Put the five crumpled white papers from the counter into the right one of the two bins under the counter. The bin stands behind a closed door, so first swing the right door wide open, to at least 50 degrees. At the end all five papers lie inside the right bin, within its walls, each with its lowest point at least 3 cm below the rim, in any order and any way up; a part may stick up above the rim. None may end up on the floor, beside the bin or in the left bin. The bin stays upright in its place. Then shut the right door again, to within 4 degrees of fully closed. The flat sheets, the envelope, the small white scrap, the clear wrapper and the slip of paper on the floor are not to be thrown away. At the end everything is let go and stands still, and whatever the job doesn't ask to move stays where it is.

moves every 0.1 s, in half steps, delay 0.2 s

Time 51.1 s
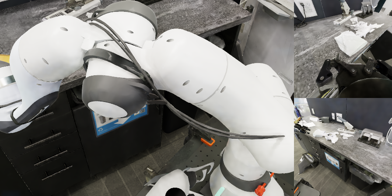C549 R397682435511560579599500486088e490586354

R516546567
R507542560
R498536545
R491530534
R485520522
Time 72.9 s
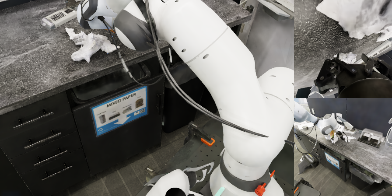C549 R458691529480585549405472510088e508590400

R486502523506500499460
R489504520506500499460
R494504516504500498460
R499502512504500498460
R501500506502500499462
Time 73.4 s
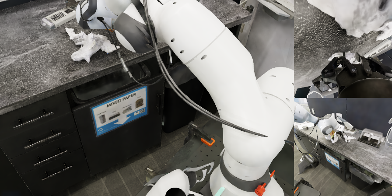C549 R456691531480584551405471510043e507592401

R501498502500500500470
R501498497500500500476
R501498497500500500476
R501498497500500500476
R501498497
R501498497
R501498497
R501498497
R502482495
R504464494
R504440489
R504420483
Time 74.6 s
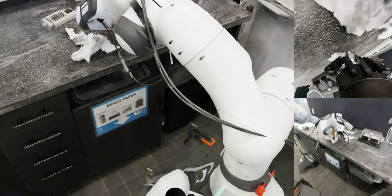C549 R456691533480583553405472509024e507594401

R505418476
R508424468492500501490
R509452466491500500490
R510476467491500500490
R509496470490500498490
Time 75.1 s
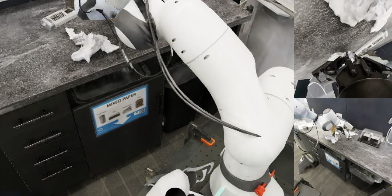C549 R456678535480581555405470508024e508588399

R508506473490500498490
R507506475492500497490
R505502476493500499490
R504498479
R502496484
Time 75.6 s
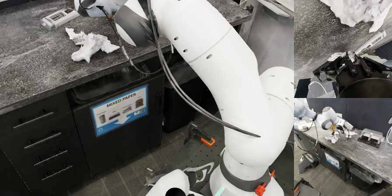C549 R457676533480582554405471509024e508586398

R502494490
R503496497
hold
hold
R497504503
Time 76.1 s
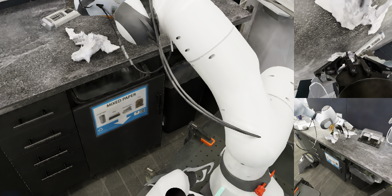C549 R457676530480583552405471510024e509583396

R497502503
R497502503
R497502503
R497502503
R497502503
R497502503
R497502503
R497502503
R498502505
R498502505
R498502505
R498500505
R498500505
R498498505
R498500505
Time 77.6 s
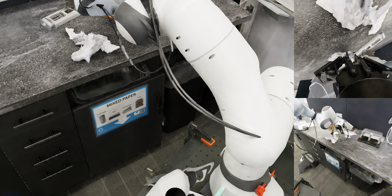C549 R457676530480583552405472510024e509583396

R500500504
hold
hold
hold
hold
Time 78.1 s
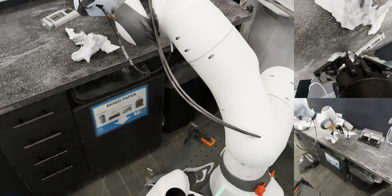C549 R457676530480583552405472509024e509584396

hold
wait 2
R525498472493502505490
R551496443484504509490
R581492421480508513490
R602482403477510517490
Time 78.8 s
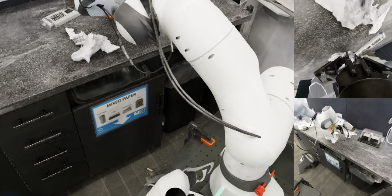C549 R458677530480584551405471510024e510583396

R624474389478512520490
R638472376479514522490
R655474371481518521490
R666476366483520521490
R670480369486520517490
